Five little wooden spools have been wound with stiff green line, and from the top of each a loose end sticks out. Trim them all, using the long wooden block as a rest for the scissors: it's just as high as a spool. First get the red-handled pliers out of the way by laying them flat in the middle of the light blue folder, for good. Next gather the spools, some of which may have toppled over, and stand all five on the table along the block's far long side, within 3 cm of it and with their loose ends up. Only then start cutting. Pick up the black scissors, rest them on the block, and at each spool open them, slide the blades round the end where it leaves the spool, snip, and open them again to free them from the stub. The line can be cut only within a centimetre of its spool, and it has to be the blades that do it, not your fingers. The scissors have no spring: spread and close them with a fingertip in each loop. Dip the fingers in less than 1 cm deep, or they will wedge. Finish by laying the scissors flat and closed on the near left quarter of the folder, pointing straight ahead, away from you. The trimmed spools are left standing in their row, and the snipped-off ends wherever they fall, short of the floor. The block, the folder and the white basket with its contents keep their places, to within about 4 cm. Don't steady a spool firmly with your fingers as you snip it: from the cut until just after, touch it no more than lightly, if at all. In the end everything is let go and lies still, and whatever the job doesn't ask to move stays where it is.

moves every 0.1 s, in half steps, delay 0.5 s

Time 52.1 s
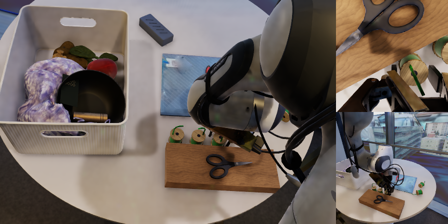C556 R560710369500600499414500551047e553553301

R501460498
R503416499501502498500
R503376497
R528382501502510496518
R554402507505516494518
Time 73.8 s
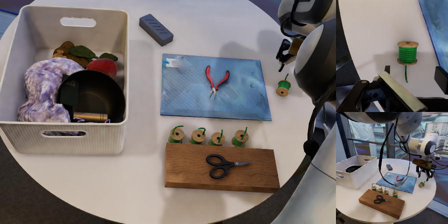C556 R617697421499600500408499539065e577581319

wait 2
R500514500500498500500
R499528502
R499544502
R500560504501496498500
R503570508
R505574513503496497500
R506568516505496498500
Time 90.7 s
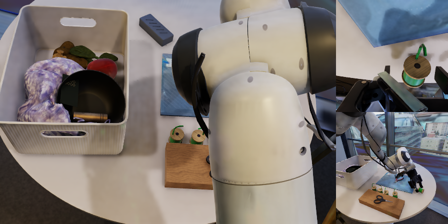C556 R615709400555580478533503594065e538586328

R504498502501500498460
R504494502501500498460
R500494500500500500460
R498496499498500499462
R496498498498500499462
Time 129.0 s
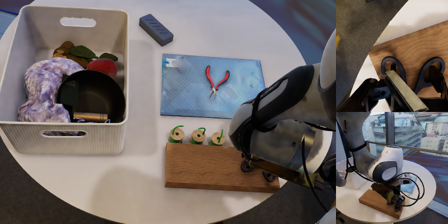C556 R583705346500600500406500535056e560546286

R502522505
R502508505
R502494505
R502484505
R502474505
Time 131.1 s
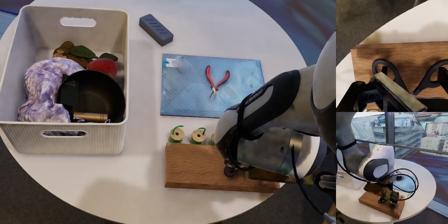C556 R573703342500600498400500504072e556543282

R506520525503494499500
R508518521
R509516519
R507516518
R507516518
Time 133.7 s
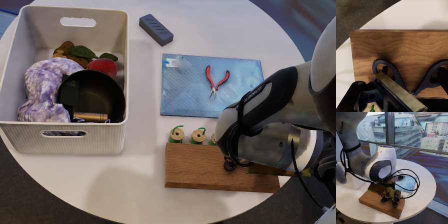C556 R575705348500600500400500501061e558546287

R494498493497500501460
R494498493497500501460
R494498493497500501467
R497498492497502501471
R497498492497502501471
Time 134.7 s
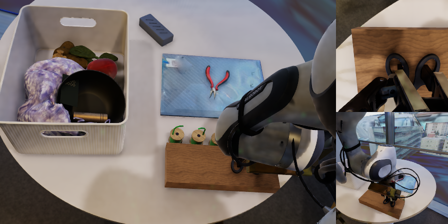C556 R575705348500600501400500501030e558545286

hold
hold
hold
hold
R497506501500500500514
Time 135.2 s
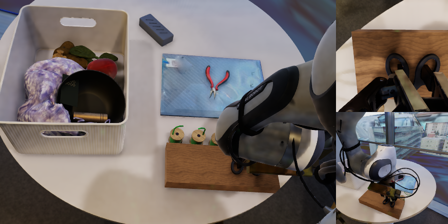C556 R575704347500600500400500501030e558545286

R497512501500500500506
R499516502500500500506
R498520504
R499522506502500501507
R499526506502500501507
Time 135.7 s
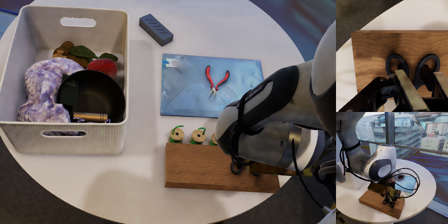C556 R574704347500600500400500502030e558545286

R499526506502500501513
R503526508503500499507
R503528508503500499514
R502528510503500499508
R502530510503500499514
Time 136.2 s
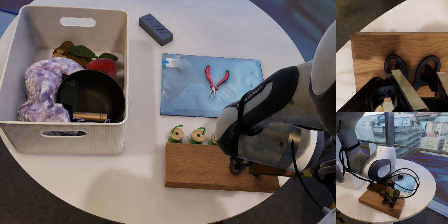C556 R574705346500600499400500502043e558545286

R503530508503500499507
R503532508503500499514
R501532507501500498508
R501528507501500498506
R501520507
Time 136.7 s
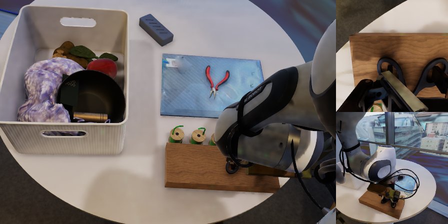C556 R574705346500600499400500502059e558545286

R501506507
R501492507
R501482507
R501472507
R502472495
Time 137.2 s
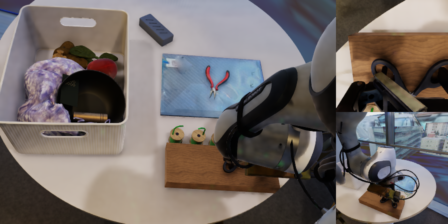C556 R574706346500600500400500502072e558546287

R501476483
R494482469
R489486460
R471490472
R454492486
R438494501507498499500
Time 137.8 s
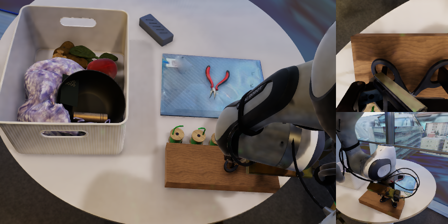C556 R574704345500600499400500502072e557544284

R433496512507500499500
R446496518509500500500
R455498522509500500500
R465498524509502500500
R472498525510502498500
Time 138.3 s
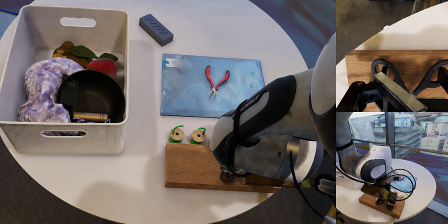C556 R567703338499600496400500501072e555543280

R477502527510502498500
R482506531509500500500
R488508532507500499500
R493512536507500499500
R493514541507500499500
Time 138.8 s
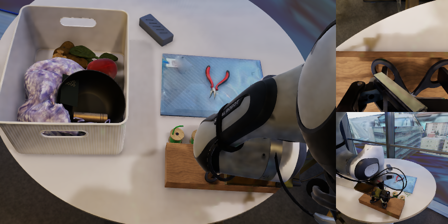C556 R560703338499600496400499501072e552542280

R494516543507498499500
R497516540507498499500
R499514537507498499500
R499512532507498499500
R500510530507498499500
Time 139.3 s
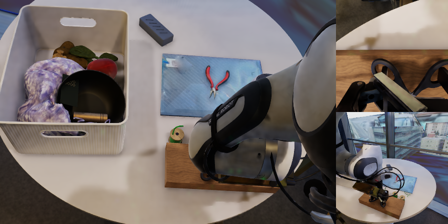C556 R558703339499600497400499502072e552542280

R500508529507498499500
R500508529507498499500
R500508524
R500508515
R500506509
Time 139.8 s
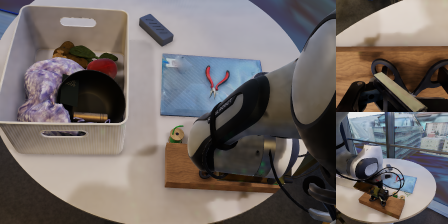C556 R558704341499600497400499502072e552543283

R501502503
hold
hold
R501496498
hold
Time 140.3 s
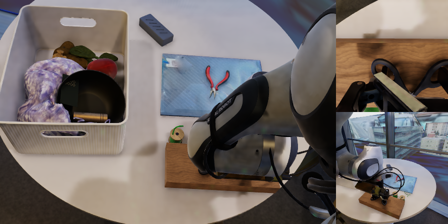C556 R558705344499600500400499501072e553544285

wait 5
R501496498501500498489
R501496498501500498489
R499494497500500500480
R500494496500502500489
R498496495498502499480
R499496493497502501489
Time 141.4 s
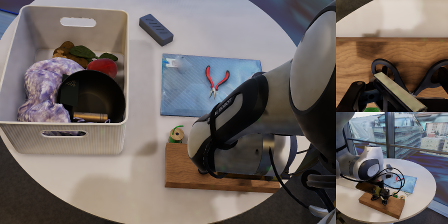C556 R558705345500600500400500501066e553544285

R499498493497500501460
R499498493497500501460
R499498493497500501460
R499498493497500501468
R500500491497500501472
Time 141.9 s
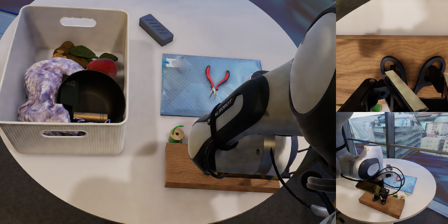C556 R558705345500600501400500501042e553544285

R499500493497500501473
R499500493497500501473
R500500496
hold
hold
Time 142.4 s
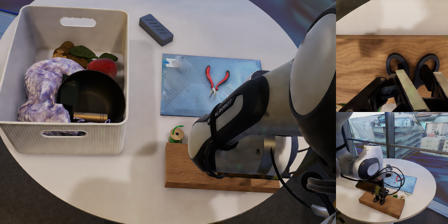C556 R558704345500600501400500502029e553544284

hold
hold
hold
hold
hold
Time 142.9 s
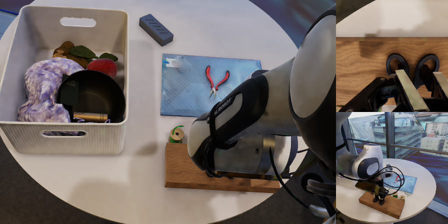C556 R558704344500600500400500502028e553544284

R500508500500500500514
R500514500500500500506
R500518500500500500506
R501520503
R501522507503500499508
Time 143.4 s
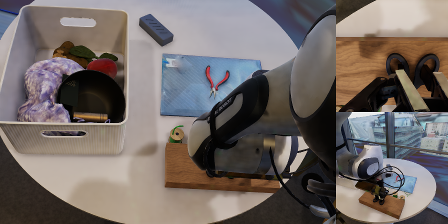C556 R558704344500600500400500501028e553544284

R501524507503500499508e509514530
R501524507503500499514
R500524509503500499507
R500526509503502499514
R499526508503502499508
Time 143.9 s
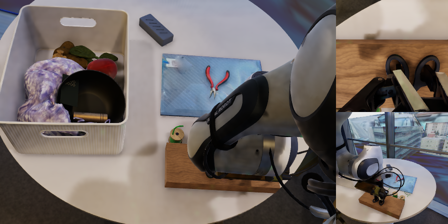C556 R558705343500600499400500501039e553544284

R499528508503502499515
R497528507502502501507
R497530507502502501514
R497530507500502500508
R497526507500502500507
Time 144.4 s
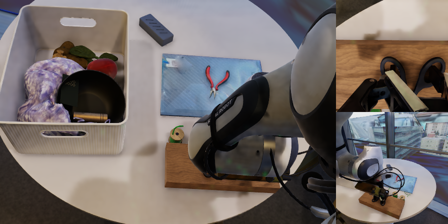C556 R558705343500600500400500501058e553544284

R497518507
R497504507
R497490507
R497480507
R497470507
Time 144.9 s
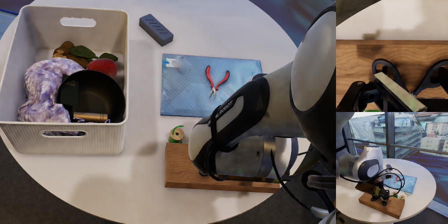C556 R558706343500600500400500501072e553544285

R497470497
R496472485
R476482481
R457490483
R447496496
R441498509
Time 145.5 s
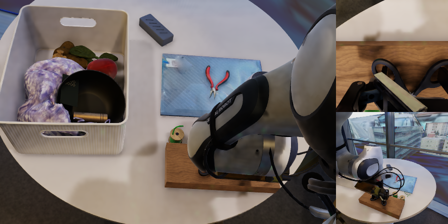C556 R558704343499600499400499502072e552544283

R453500523
R466502531505502498500
R480506539505502498500
R489508545
R492510542
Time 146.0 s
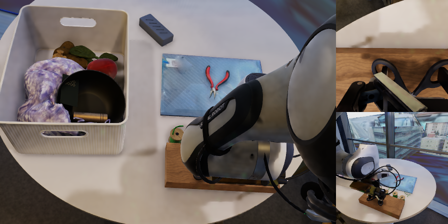C556 R552703339499600498400499500072e550542280

R492512542
R493514541
R493514541
R495514541
R495514541
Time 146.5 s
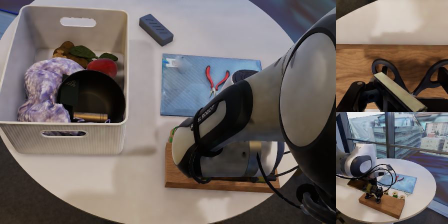C556 R548703342500600499400500501072e550543281

R496514540
R496512533
R495512526
R497510523
R496508520
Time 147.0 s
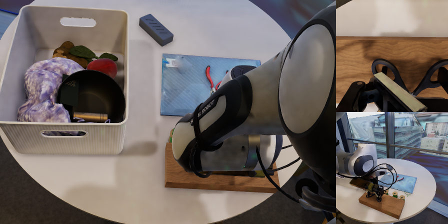C556 R548703346499600499400499501072e550543283

R496508520
R496508518
R496506514
R499504508
R500502504
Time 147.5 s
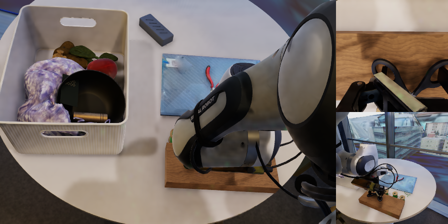C556 R548704347500600499400500501072e551544286

hold
hold
hold
hold
R498498499502500501489
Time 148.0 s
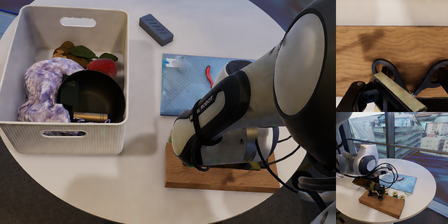C556 R548705349500600499400500501072e551545287

R499498497502500501489
R499498497502500501490
R500500496
R501500494
R501500494
R501500494
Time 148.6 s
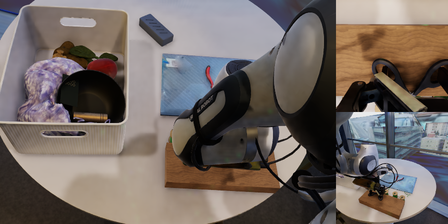C556 R548705350500600500400500502061e551545288

R501498494
R502498495
R502498495
R502498496
R502496496498500499490
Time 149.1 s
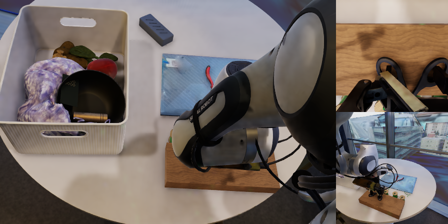C556 R547705350500600501400500501061e551545288

R501494498498500499490
R501494498498500499481
R501496498497500501490
R500496500497500501460
R499496502498500499460
R500500500500500500461
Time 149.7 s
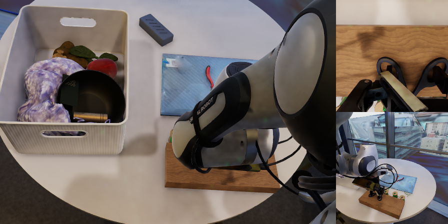C556 R547705350500600501400500501051e551545287

R500500500500500500469
R500500500500500500470
R500500500500500500470
R500500500500500500470
hold
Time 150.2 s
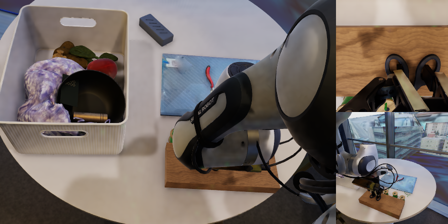C556 R548705349500600501400500502031e551545287

hold
hold
R500506500500500500514
R500512500500500500506
R500516500500500500506
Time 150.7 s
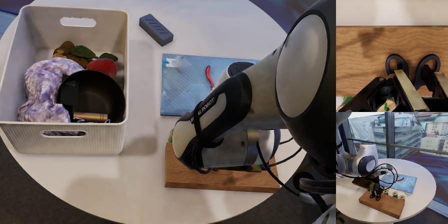C556 R548705349500600501400500502031e551545287

R499518502
R498522505500500500507
R498526505500500500507
R498526505500500500513
R498526505500500500507
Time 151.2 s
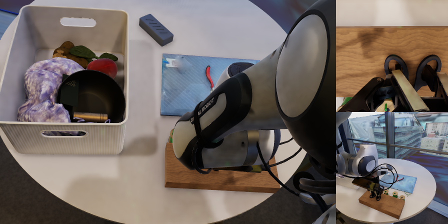C556 R548705349500600501400500502037e551545287

R498528505500500500513
R498528505500500500507
R498530505500500500513
R497530503500500500507
R495532502500500500513
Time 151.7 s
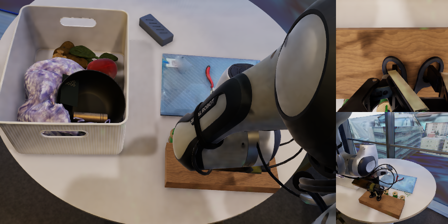C556 R548705349500600501400500502051e551545287

R495532502498500499508
R495526502497500501506
R494520499
R494504499
R494490499
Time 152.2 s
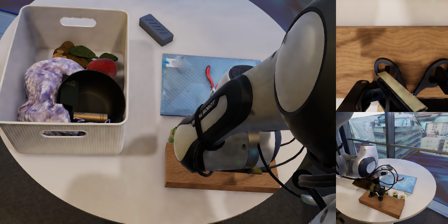C556 R549706349500600502400500502069e551545288

R494480499
R496472498
R498470486
R500474471
R485482469498484499500
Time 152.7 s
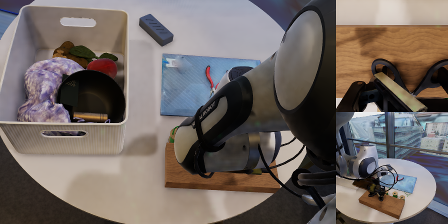C556 R548706349500600502400500502072e551545287

R471488472498468499500
R457492488498456499500
R452496500498450499500
R464496506498462499500
R466498511499466497500
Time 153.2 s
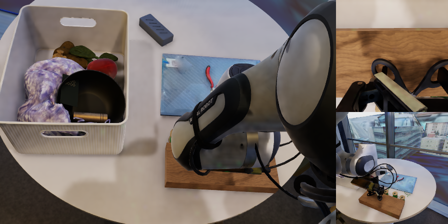C556 R546703346499600501400499498072e550544284

R469502515499470497500
R473502516499474497500
R477506523498480499500
R482508527498486499500
R483512529498488499500
